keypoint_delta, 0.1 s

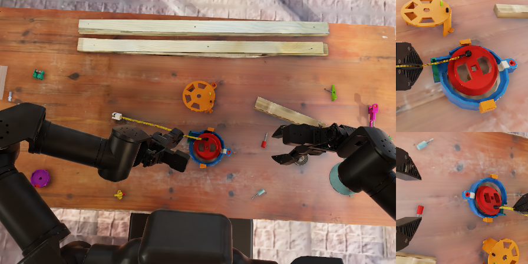R 244 997 183, -42 91 3, 7 0 100, 59. L -65 1078 239, 35 82 45, -33 56 -76, 2. Camera 1122, 0 97 23, 100 0 0

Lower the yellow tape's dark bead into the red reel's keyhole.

R500500500500500495500500504 L500499502502498504499502497
